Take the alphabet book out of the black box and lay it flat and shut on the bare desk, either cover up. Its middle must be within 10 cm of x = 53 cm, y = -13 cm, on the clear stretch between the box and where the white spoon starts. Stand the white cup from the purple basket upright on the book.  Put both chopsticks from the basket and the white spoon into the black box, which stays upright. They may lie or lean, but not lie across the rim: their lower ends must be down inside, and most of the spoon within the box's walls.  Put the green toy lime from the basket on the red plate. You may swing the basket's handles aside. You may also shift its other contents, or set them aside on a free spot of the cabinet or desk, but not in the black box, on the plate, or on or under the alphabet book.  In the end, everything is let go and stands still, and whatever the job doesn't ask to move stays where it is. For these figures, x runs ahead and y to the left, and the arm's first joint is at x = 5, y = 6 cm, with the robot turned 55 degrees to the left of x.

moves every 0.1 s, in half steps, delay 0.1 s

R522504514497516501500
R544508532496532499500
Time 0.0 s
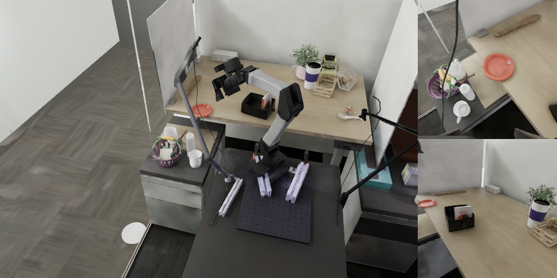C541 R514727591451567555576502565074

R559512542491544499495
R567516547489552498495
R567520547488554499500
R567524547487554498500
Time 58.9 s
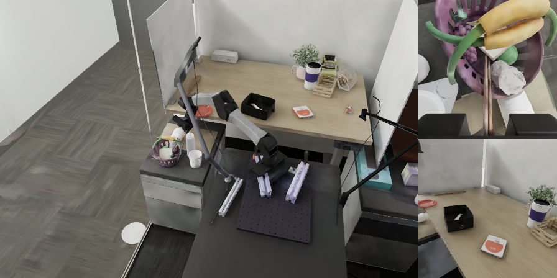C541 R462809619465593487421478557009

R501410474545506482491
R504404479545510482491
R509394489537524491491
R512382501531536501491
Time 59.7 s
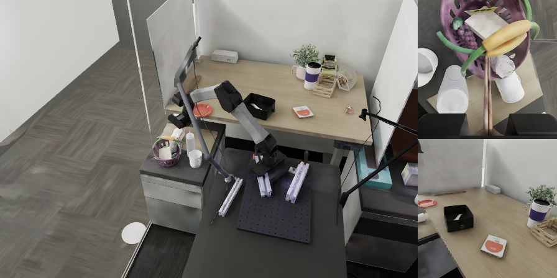C541 R465787614473595515431470566009

R515416517482552534491
R509416516480550537491
R504410512481548540491
R502406511481546540491
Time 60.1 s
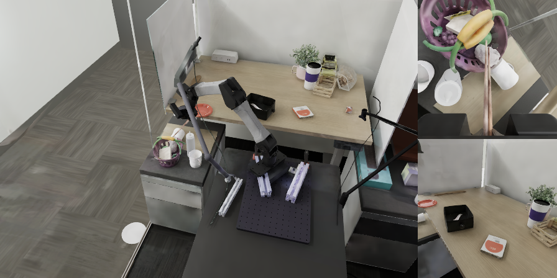C541 R469780617466593514454470583009

R498424506485534531491
R495446504491522521491
R490462501496512514492
R487464501499506512491
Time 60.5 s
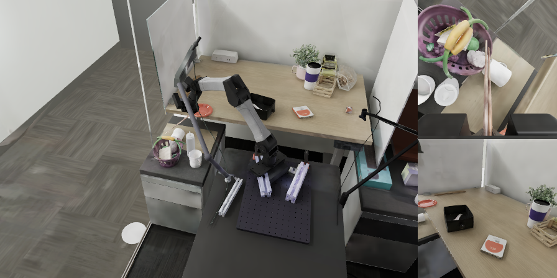C541 R471775618460591514468472590009

R489462502502504511491
R488462504502504511491
R489464505503504509491
R491468506504502508491
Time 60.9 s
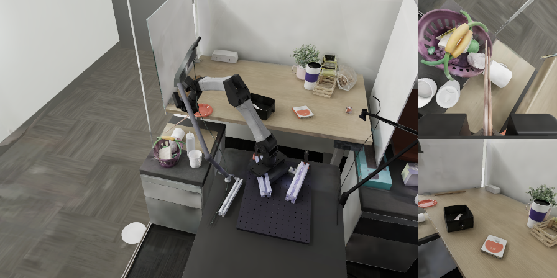C541 R470773617458590514470472591009

R494476506504500505491
R494486506
R496494507
R497496505
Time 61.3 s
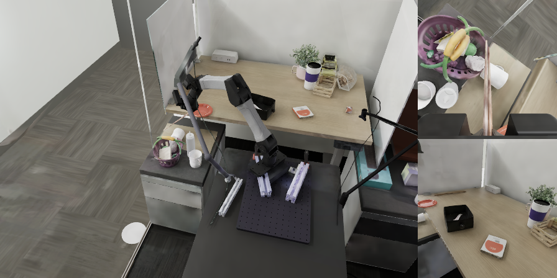C541 R469771618457589515471471591009

R498498503
hold
hold
hold
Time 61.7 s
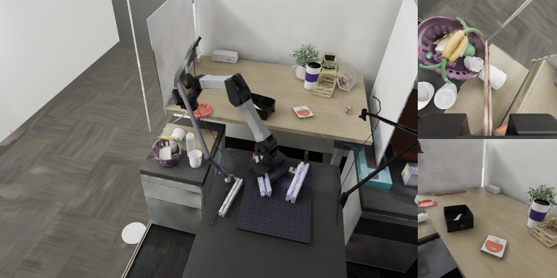C541 R469770618456589515471470591009

R502504501
R502504501
R502504501
R502504501
R502504501
R502504501
R502504501
R502504501
R502504501
R527490503500504500491
R553476507500506500491
R577462508502508501491
R564466502
R560466497502504501491
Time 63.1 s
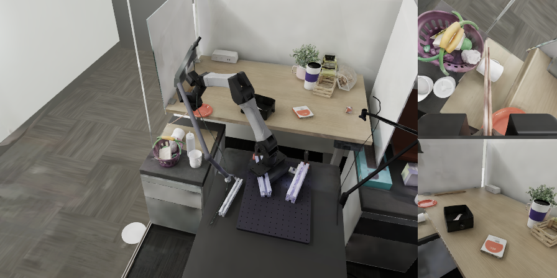C541 R478764622456588519476468592009

R564474490498504499491
R575476488497506498491
R563484492497506498491
R565482488497508498491
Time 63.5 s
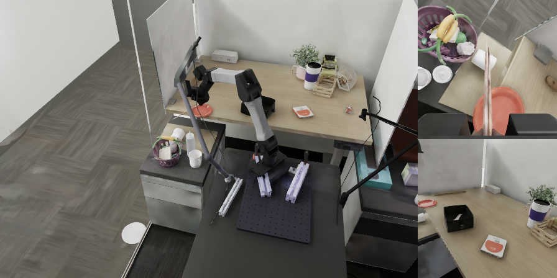C541 R487757624455586523481465592009

R570484482497510498491
R583480480497512498491
R566486484497510498491
R565484481498514499491
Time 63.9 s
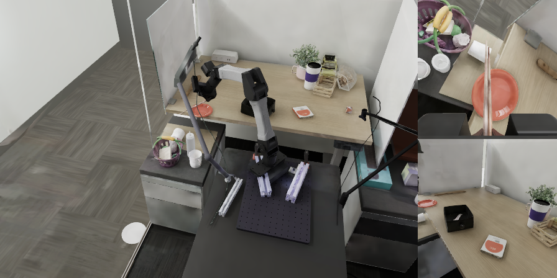C541 R497751624456585528488464592009

R569486476497518498491
R583484476497524498491
R567490482498522499491
R572490478498526499491
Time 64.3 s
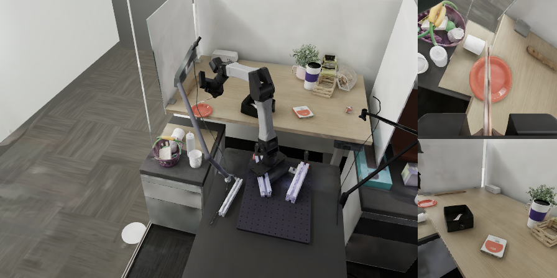C541 R507745624456584533496461592009

R575492473497530498491
R586488475497534501491
R592482477499538502491
R596484475499538502491
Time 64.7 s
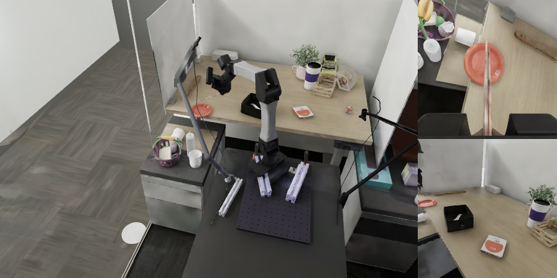C541 R518739622460582541510459591009

R591490474499538502491
R593500473497538501491
R594506471497540501491
R591510472497538501491
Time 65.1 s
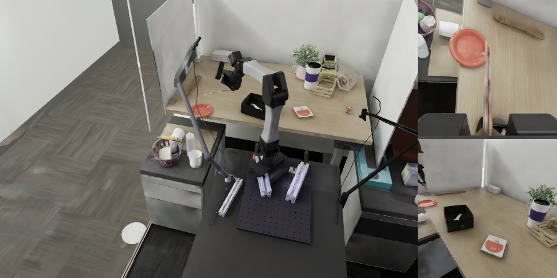C541 R532734620466579551527456586009

R593514473499538502491
R593516473499538502491
R591520472498538503491
R589524470498536503491
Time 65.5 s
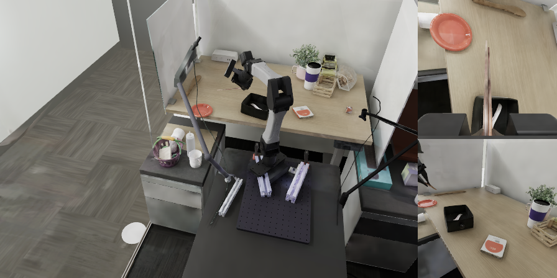C541 R547731618474576560544454577009

R589530470498536503491
R589534470498536503491
R589536470498536503491
R589536468498536503491
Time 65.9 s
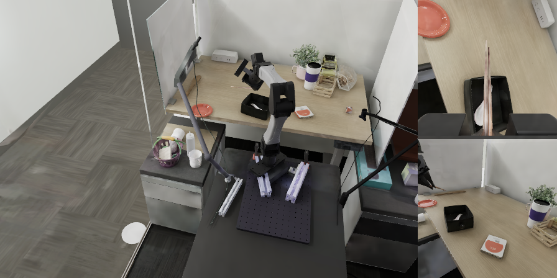C541 R562731616484573567558452566009

R586538468497534505491
R577556472497532505491
R569576476497528505491
R545580475491522506491
